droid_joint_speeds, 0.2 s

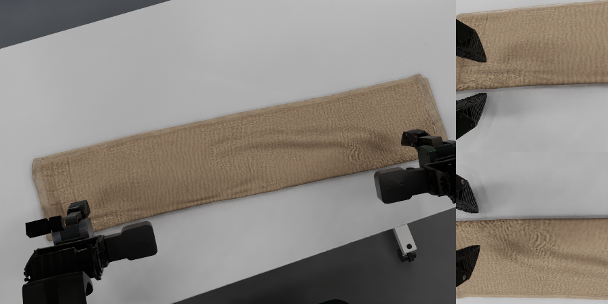R joints 13 -66 19 -122 26 40 41, 392 -392 23, 45 -4 -89, 89 -8 45, 44. L joints -23 49 -56 -118 -45 52 -57, 447 208 22, 45 -4 -89, -89 8 -45, 43. Camera 147 41 1084, 32 -10 -94, -31 -95 0

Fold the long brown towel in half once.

[0.00, 0.02, 0.02, 0.02, 0.01, -0.01, -0.01, 0.80, 0.02, -0.01, -0.01, 0.01, -0.01, 0.00, 0.03, 0.80]
